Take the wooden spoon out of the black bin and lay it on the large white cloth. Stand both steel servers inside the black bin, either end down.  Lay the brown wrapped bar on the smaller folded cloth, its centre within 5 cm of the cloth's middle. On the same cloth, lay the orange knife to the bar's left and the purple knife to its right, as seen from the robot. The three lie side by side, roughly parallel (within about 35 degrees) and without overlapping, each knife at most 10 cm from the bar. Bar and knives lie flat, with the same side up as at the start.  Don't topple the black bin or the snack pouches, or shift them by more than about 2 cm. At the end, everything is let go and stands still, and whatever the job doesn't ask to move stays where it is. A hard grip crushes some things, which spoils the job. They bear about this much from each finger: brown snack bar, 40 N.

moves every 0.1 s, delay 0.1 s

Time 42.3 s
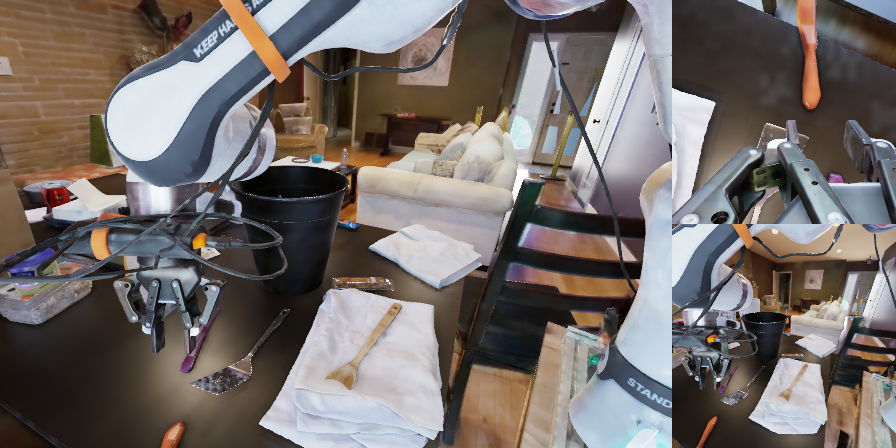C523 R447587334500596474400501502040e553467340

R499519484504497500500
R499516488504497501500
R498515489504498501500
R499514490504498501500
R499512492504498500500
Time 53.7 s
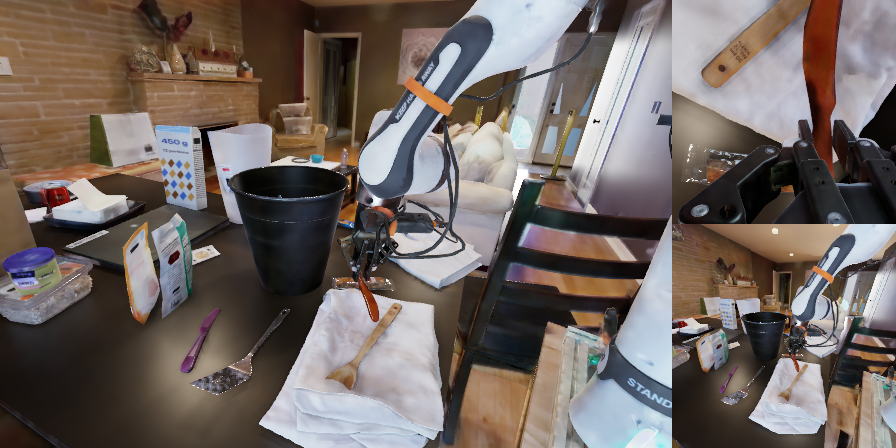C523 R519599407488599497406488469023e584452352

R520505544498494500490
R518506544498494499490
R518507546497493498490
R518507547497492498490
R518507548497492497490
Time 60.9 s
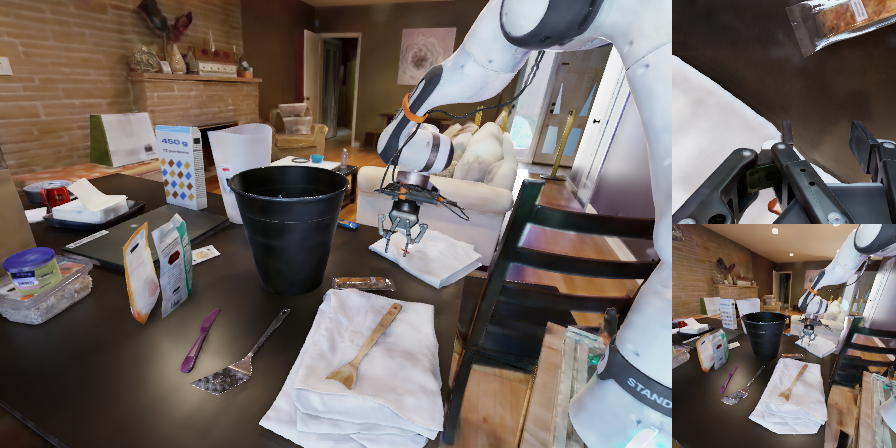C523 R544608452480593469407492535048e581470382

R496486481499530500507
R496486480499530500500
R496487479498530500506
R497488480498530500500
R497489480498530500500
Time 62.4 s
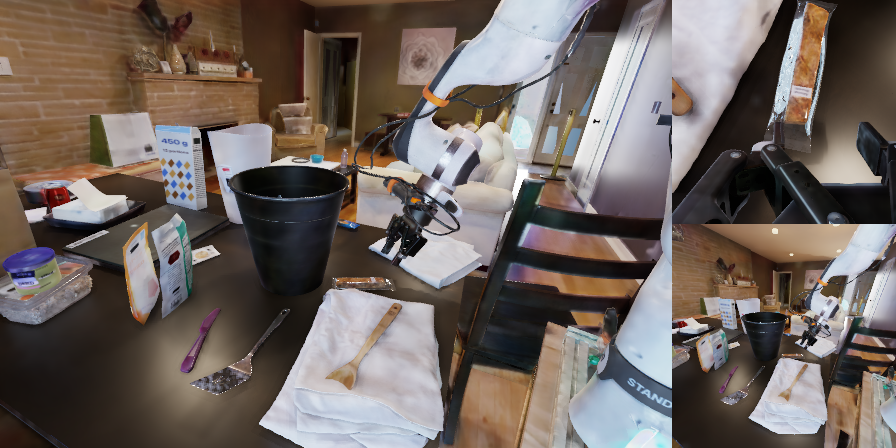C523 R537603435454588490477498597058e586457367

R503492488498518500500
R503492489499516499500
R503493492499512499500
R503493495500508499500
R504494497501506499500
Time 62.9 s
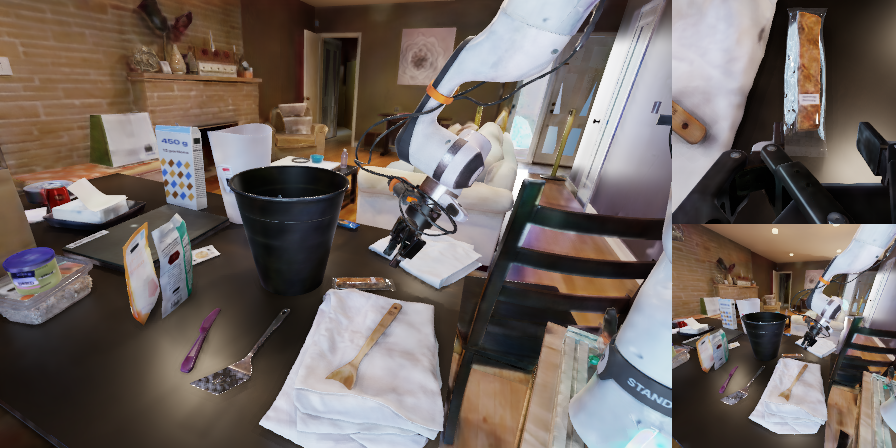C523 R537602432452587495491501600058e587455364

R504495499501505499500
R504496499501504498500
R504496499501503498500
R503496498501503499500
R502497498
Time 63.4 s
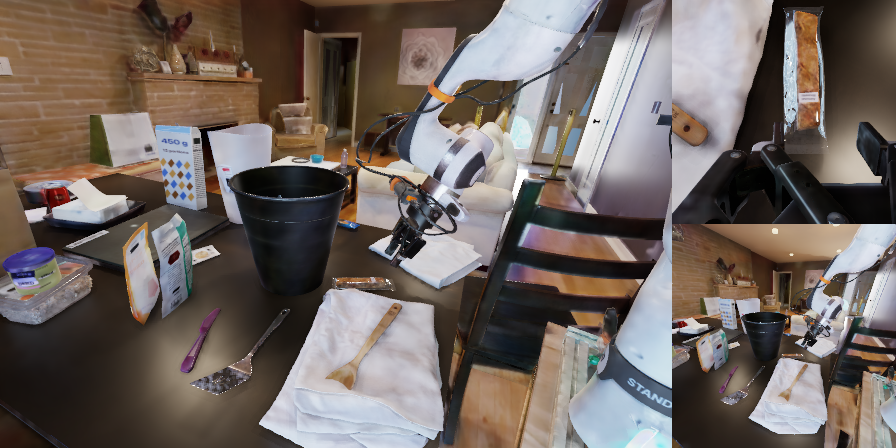C523 R538602432452588497494500600058e587455363

R501498498
hold
hold
hold
hold
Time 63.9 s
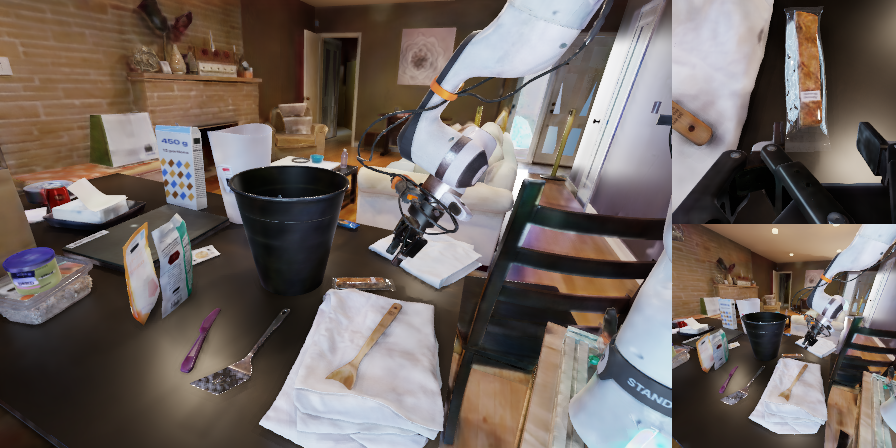C523 R538601431452588498495500600058e587454362

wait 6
R488511501500498499500
R477520501
R475523502
R475530505500497499500
R480533507
R484532509
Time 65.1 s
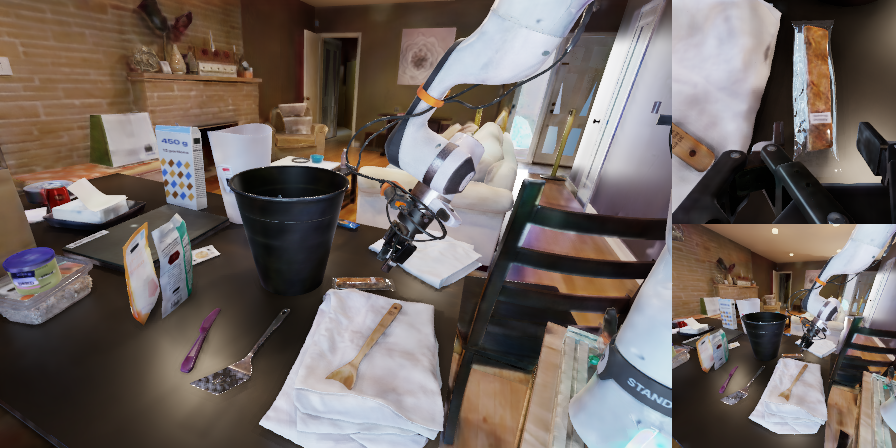C523 R531606429453588496494501600058e583457365

R487529510
R490523509
R493519509
R495517508
R497515508
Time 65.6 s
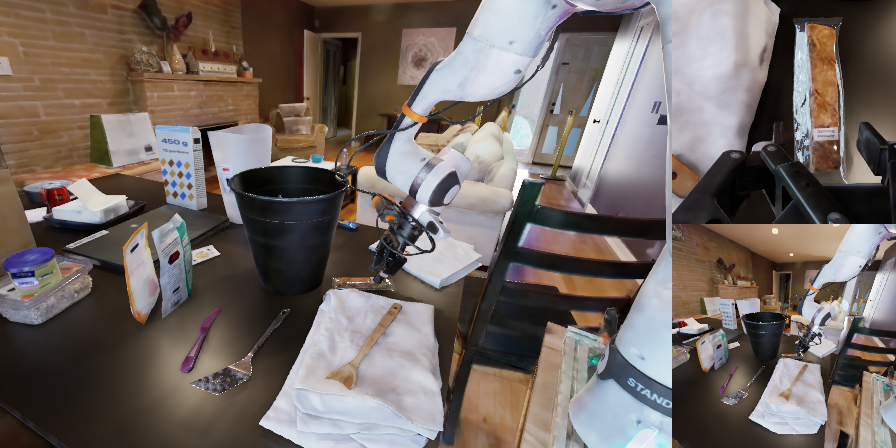C523 R528613430453588496494502600058e579462370

R498515508
R498513508
R498513507
R498513507
R498511507
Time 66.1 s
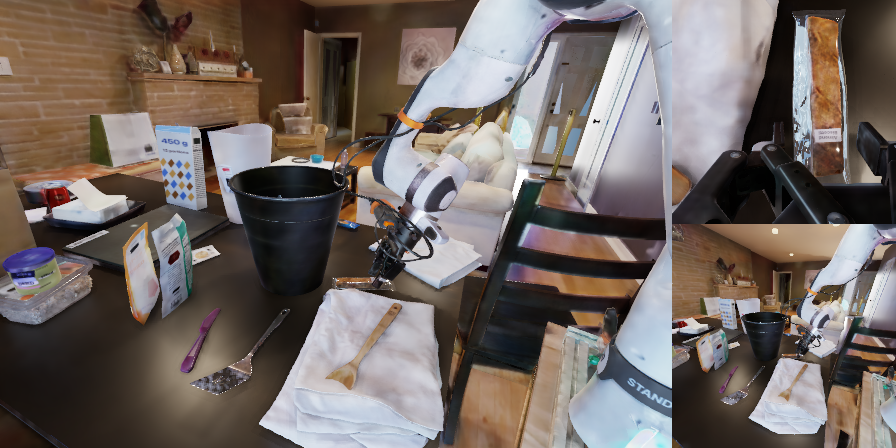C523 R528617430453588496494501600058e577464371

R499509507
R499507508
R499505508
R499504507
R499504507
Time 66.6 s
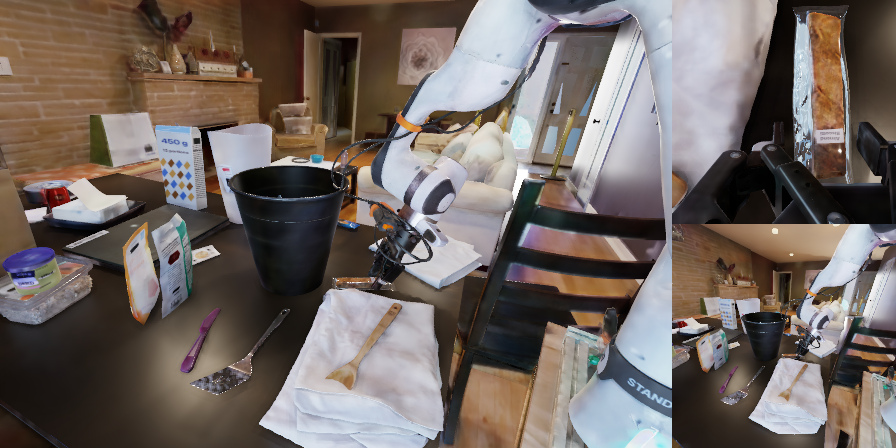C523 R527618430454588496493501600058e576465373

R499504506
R500504505
R500503503
hold
hold
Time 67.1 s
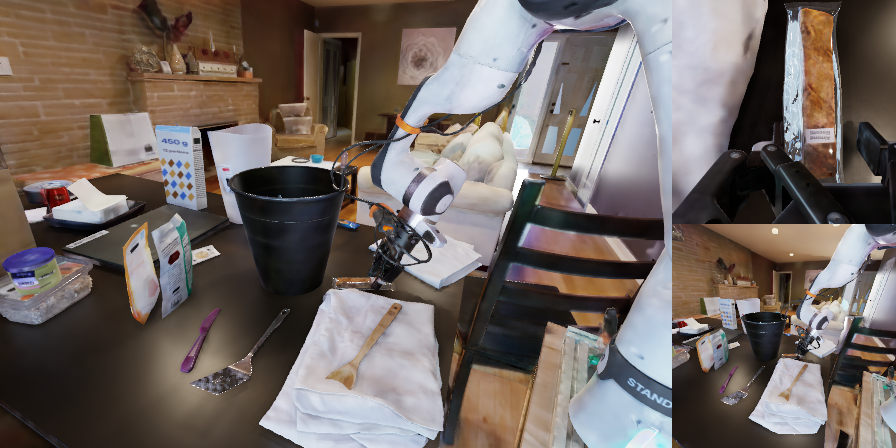C523 R527619432453588496492500600058e576466374

R499498498
R499498498
R500498499
R500498499
R501498499
R501498499
R501498499
R501498499
R501498499500500500460
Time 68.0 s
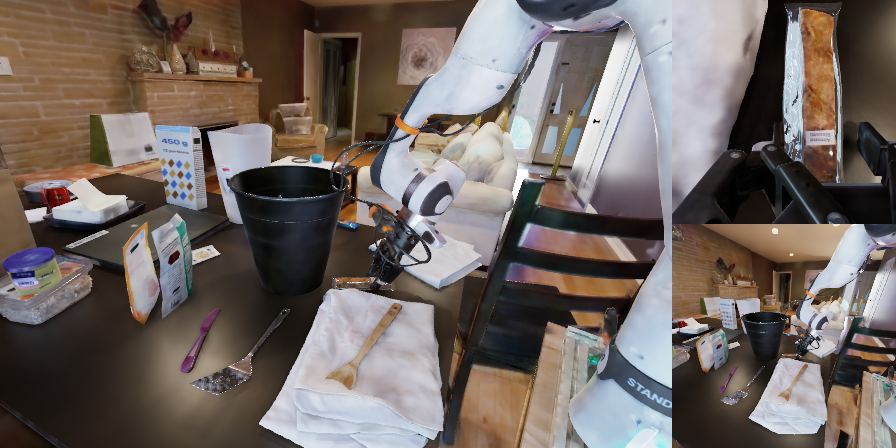C523 R527619432453588496492500600058e576466374

R501498499500500500460
R501498499500500500460
R501498499500500500460
R501498499500500500465
R501498499500500500472
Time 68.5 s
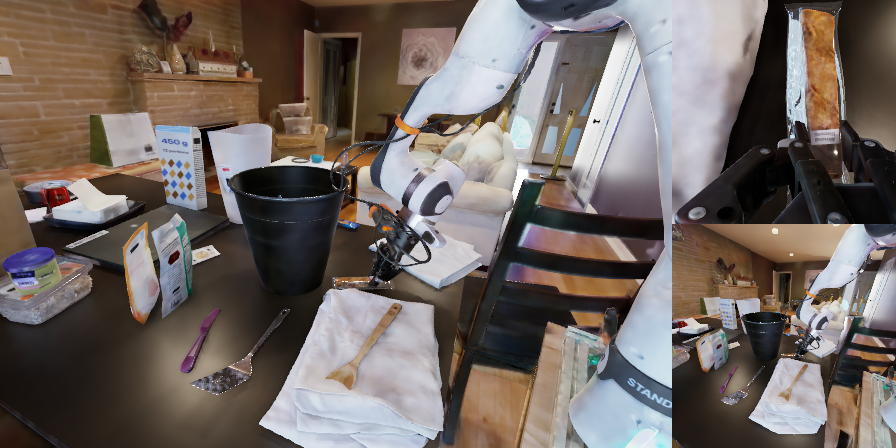C523 R527619432453588496492500600027e576466374

R501499499500500500473
R501499499500500500473
R501499498
R501499498
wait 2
R503482500
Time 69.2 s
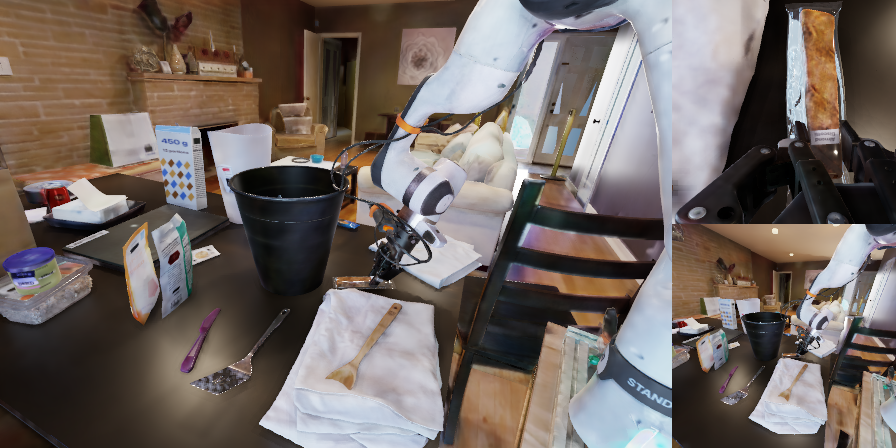C523 R527619431453588496492500600027e577465373

R506465500
R509449499
R510438496
R507451492
R504469490
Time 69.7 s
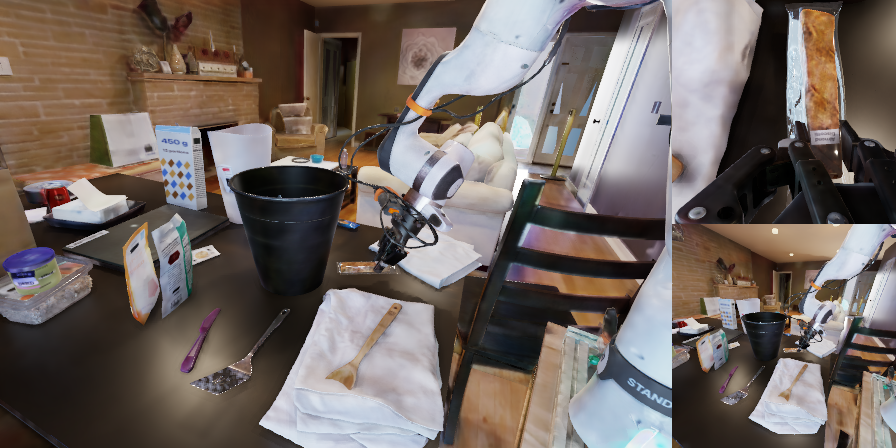C523 R530604434453588498493498600027e582459367

R502487489
R501499491497500499490
R501504494497500498490
R500504497
R499502499
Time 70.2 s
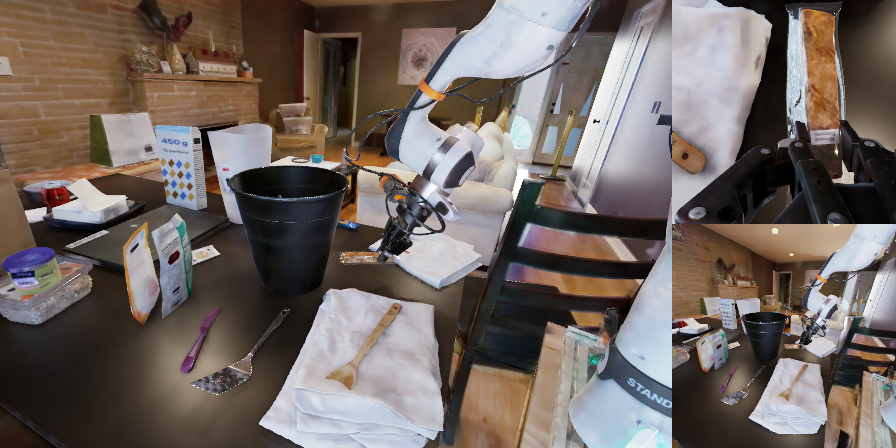C523 R531601431452588498493499600027e586455362

R498501500
R498501501
R499501502
R499501503
R499501503
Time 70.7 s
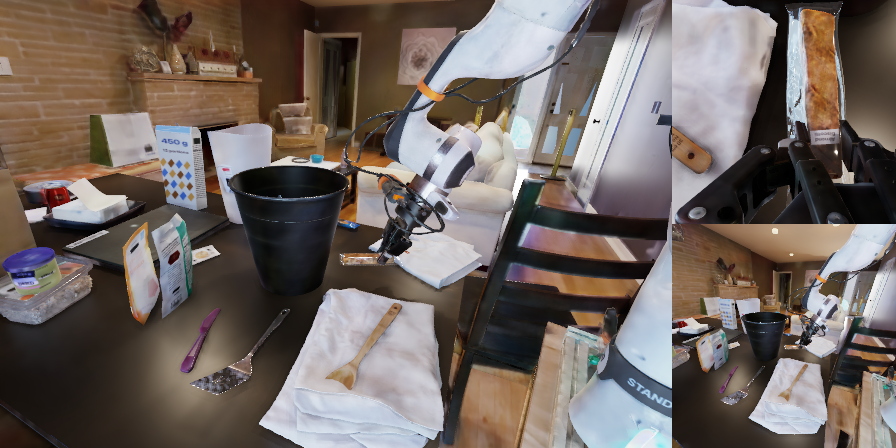C523 R531601431453588497493500600027e585455362

R499501503
R498501503
R498501502
R499501502
R500502501
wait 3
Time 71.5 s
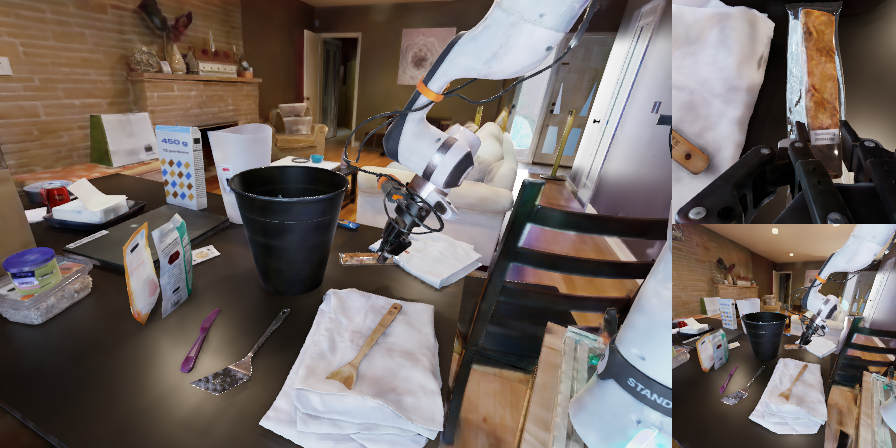C523 R531601431453588497493500600027e585455362

hold
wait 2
R505496506500492500490
R511492512500484500490
R515494519500477501490
R517498523501475501490
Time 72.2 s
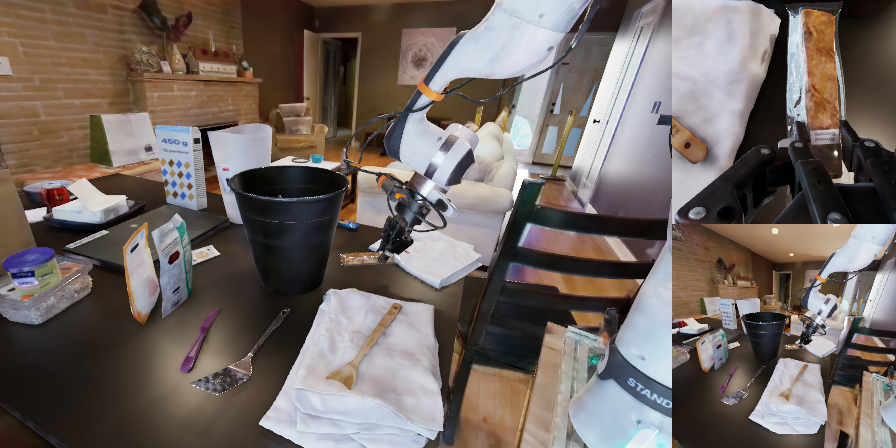C523 R532599433454589491481501598027e585456364

R517504525501473501490
R516509524501472501490
R513511523500471501490
R512511524500471501490
R512509525500471501490
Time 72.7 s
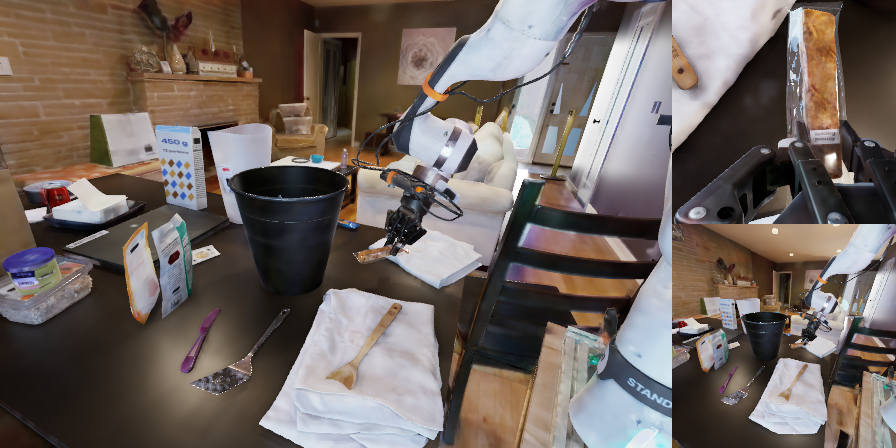C523 R539600440460588476450501587027e586460371

R512507526500471501490
R513506526501471501490
R513505526501471502490
R513504526500471502490
R513504526500470502490
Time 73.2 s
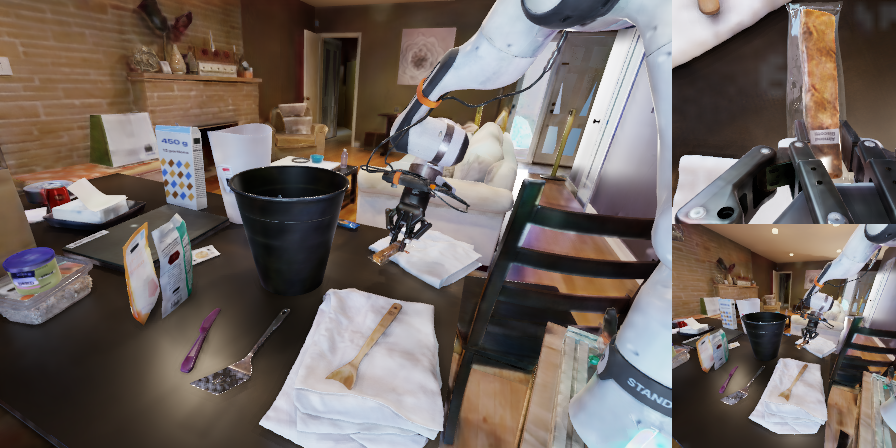C523 R545602448471589464424501565027e584467380

R513505527500470502490
R512506527500470502490
R512508527500470502490
R512509528500470502490
R511510528499471502490
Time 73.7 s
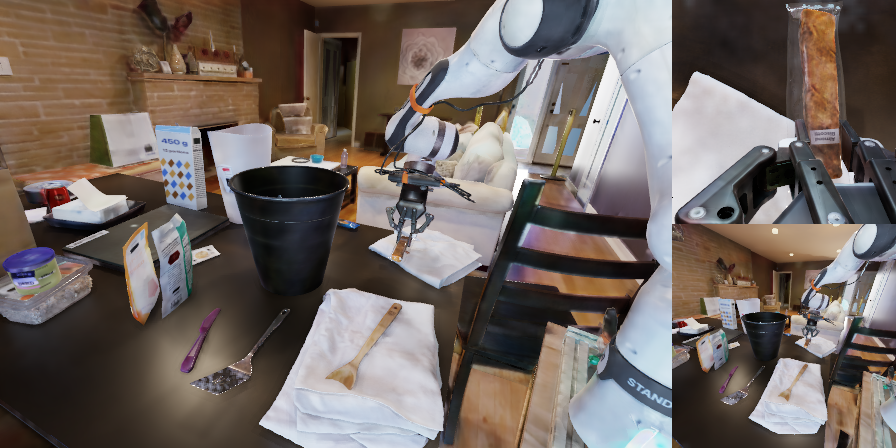C523 R552603456485589456406501534027e583476388

R511510528499471502490
R510509528499470502490
R510507528499470502490
R509505527499470503490
R508502527499470503490
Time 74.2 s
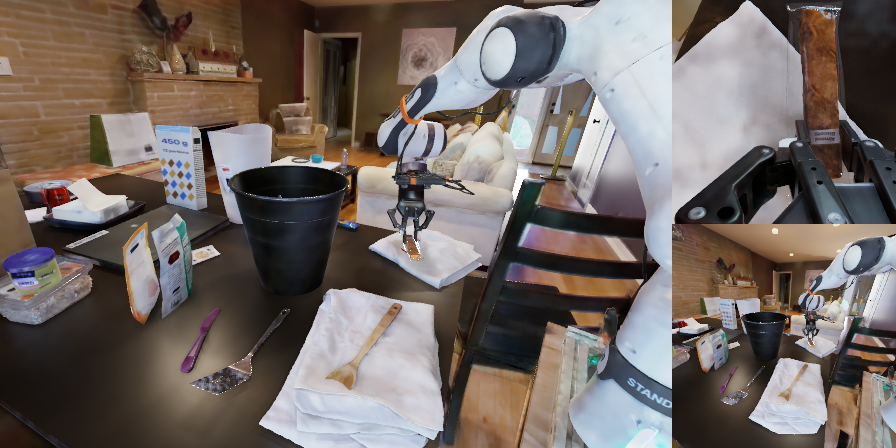C523 R557605463501588453400503503027e581484394

R508500527499470503490
R508499526499471503490
R508499526499471503490
R508499525499470503490
R508503525499470503490
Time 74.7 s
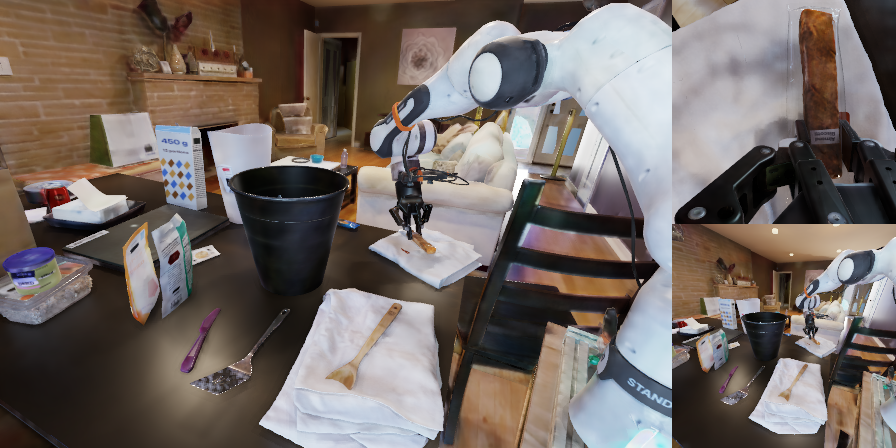C523 R564605472519588456406503465027e579492397

R507506524499471503490
R503507518499478503490
R500511513499485503490
R497513509499489503490
R496514508499491503490
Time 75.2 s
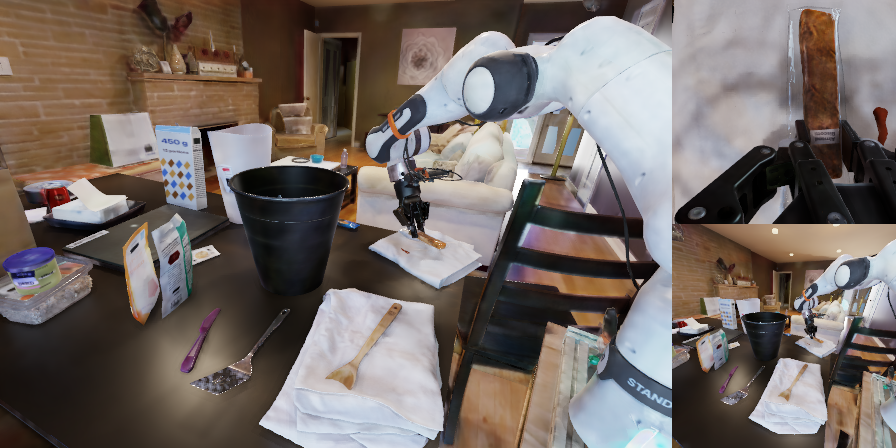C523 R568607477529587461417502444027e578496399

R495514508500492503490
R495513508500493503490
R494513508501494503490
R493513508501496504490
R492512508501496504490
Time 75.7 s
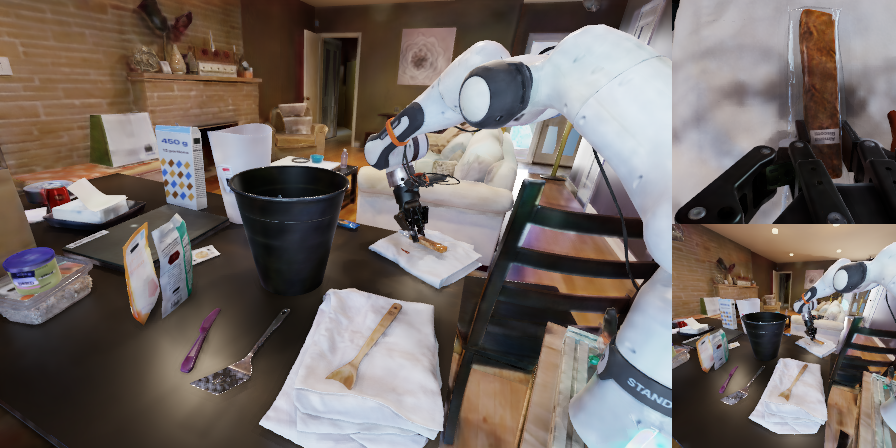C523 R568610478531587461420502440027e578499400

R492509507501497504490
R492507507501497504490
R492505507501497504490
R492504507501497504490
R492503507501497504490
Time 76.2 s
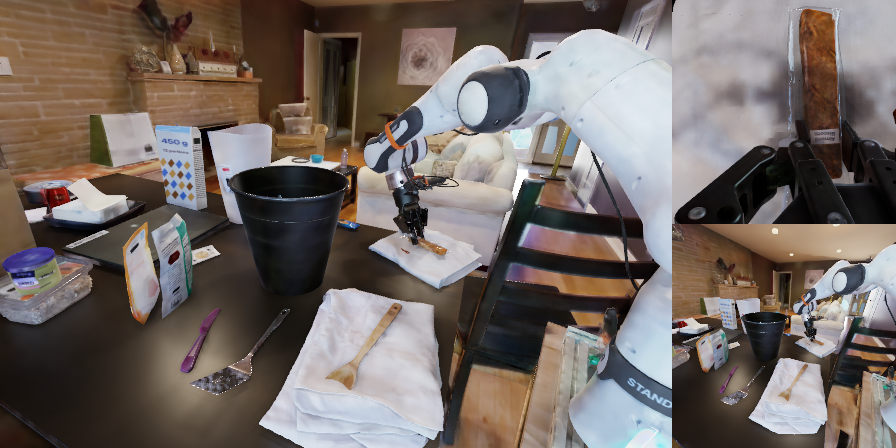C523 R568612478531587461420502440027e578501400

R493503506501497504490
R494503505501498504490
R496503503501498503490
R498502502
hold
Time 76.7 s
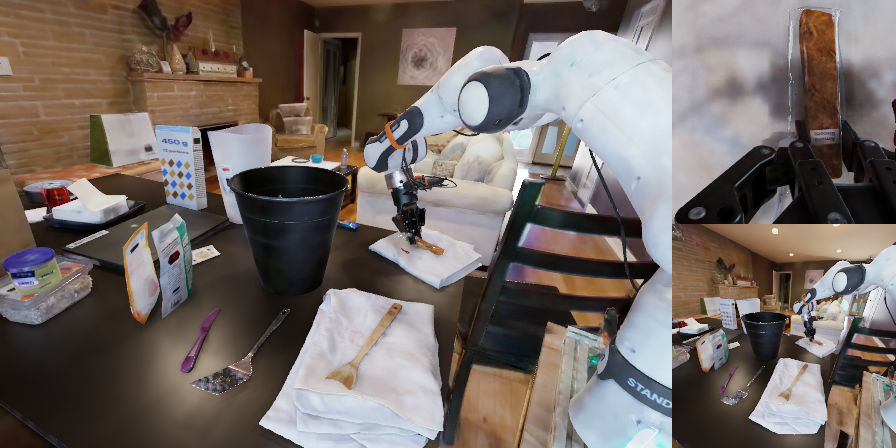C523 R567613480529588463422500438027e578501401

hold
hold
hold
R500500499500501499523
R501500499500501499523
R500500499500501499523
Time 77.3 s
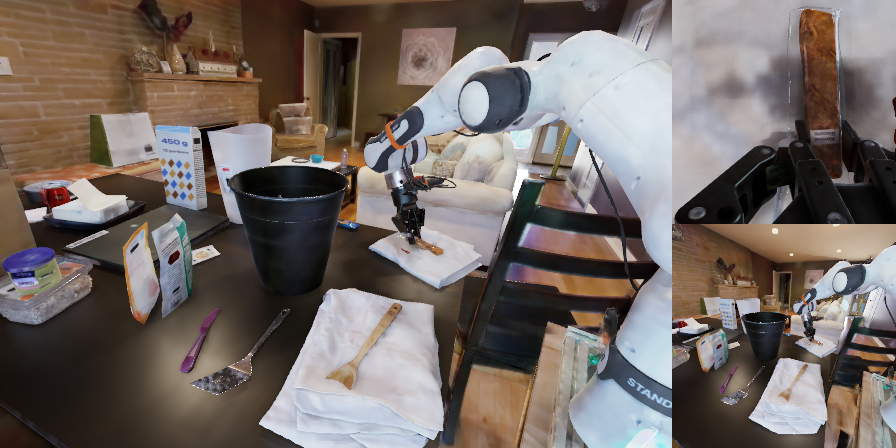C523 R566613480529588463422499438035e578501401

R500500499500501499515
R500500499500501499506
R500500499
R500499499
hold
hold
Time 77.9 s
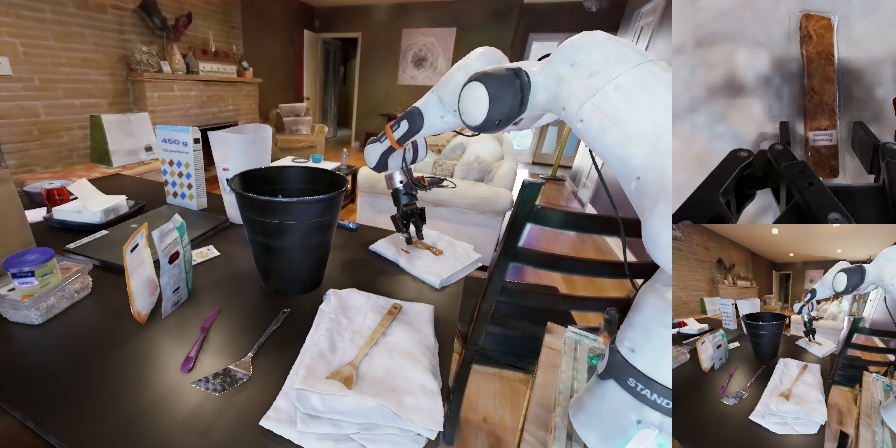C523 R566613480529588463422500438050e578501401

hold
hold
hold
R491486488503502502500
R482473477506504503500
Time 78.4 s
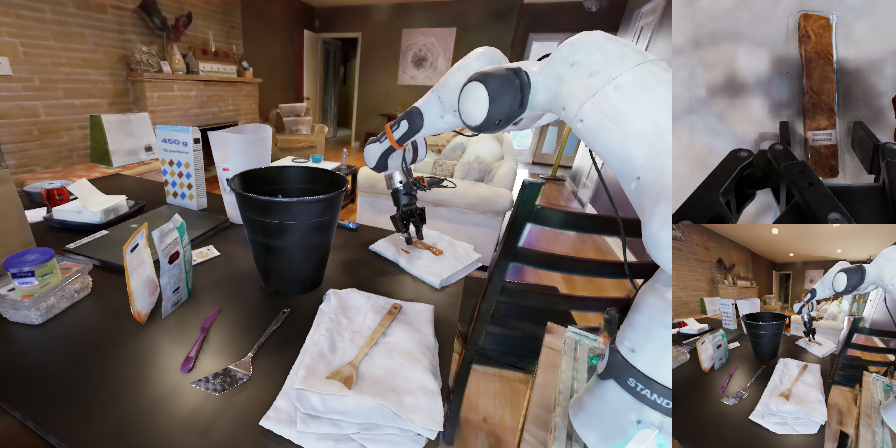C523 R566613480529588463421500439050e578499399

R475472464508506505500
R473473452509507507500
R474479444508507508500
R477486439508508509500
R479491437508509509500
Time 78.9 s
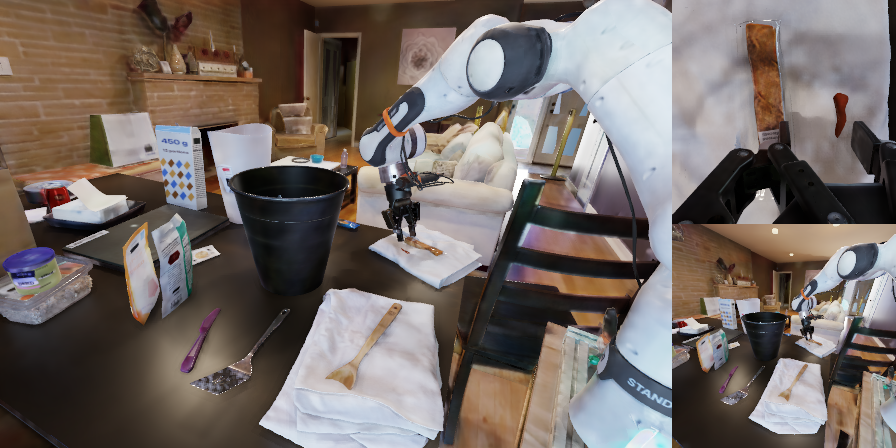C523 R556607471524593471417504444050e576485392

R480493438509509509500
R480494438509509509500
R479493439509509509500
R479492440509509509500
R479492441509509509500
